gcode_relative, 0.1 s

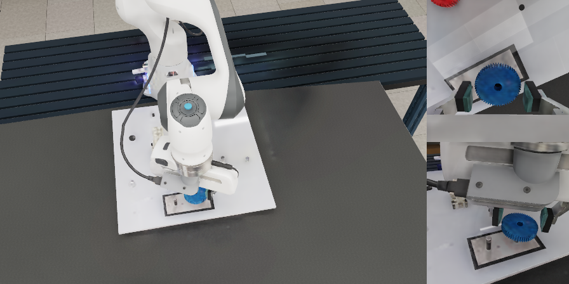R 497 -43 49, 0 0 -100, 55 84 0, 57. Camera 1055 -143 985, -59 15 -80, 27 96 -1

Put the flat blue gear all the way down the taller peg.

G91 G1 X-0.4 Y0.7 Z-1.1 A0.0 B0.0 C0.0 S46.6
